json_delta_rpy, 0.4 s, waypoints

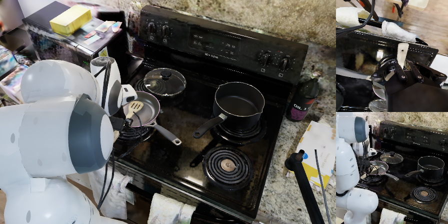R 400 205 71, -1 1 -100, -16 99 1, 26. Camera -101 -241 897, 61 28 -74, 42 -91 0

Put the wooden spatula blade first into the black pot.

{"arm": {"position": {"x": -0.9, "y": -2.3, "z": 1.8}, "rotation": {"roll": -0.1, "pitch": 0.0, "yaw": 0.0}, "grip": 0.00}}
